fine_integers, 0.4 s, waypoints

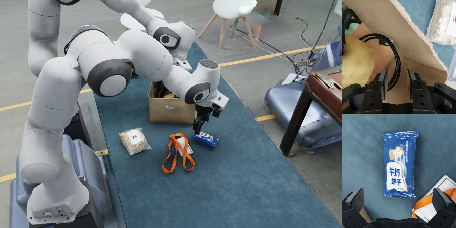R 585 -114 84, -1 0 -100, -72 -70 0, 85. L 455 88 136, -45 -18 -88, -81 -33 48, 25. Camera 207 -906 1020, 20 68 -70, 96 -29 0
58529,-11425,8374,28924,-12219,-105,8455,45507,8788,13570,22376,-15130,-3886,2480

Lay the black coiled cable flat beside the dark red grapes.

58619,-11732,8410,28899,-12252,-56,8455,43665,7762,10063,22331,-15263,-3831,2526
